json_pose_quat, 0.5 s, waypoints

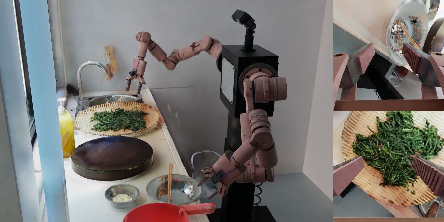R 483 -426 183, 27 25 -93, 68 -73 0, 79. L 251 546 110, 41 -42 -81, 56 -58 59, 51. Camera 521 1713 844, -10 -93 -34, -99 11 0
{"right": {"position": [0.483, -0.426, 0.183], "rotation": [0.070, -0.915, -0.358, -0.173], "gripper": 0.079}, "left": {"position": [0.251, 0.546, 0.110], "rotation": [0.288, 0.881, 0.357, 0.116], "gripper": 0.051}}

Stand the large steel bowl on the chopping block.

{"right": {"position": [0.483, -0.411, 0.186], "rotation": [0.071, -0.908, -0.373, -0.177], "gripper": 0.081}, "left": {"position": [0.252, 0.545, 0.110], "rotation": [0.286, 0.882, 0.356, 0.116], "gripper": 0.050}}
